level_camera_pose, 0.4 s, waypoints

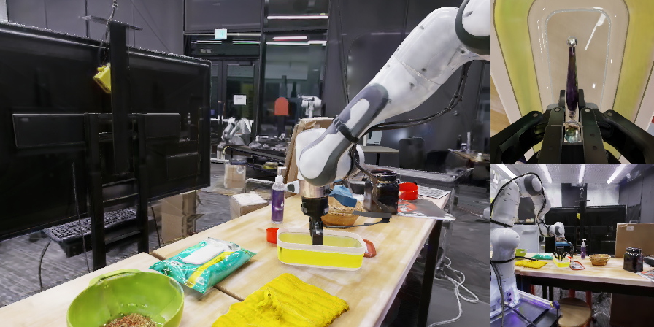R 216 394 800, 10 99 -4, 15 2 99, 14. Camera 420, 1 18 98, 100 -3 0
R554599450510599496515502599014

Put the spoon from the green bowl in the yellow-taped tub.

R553600451512599498513501599000
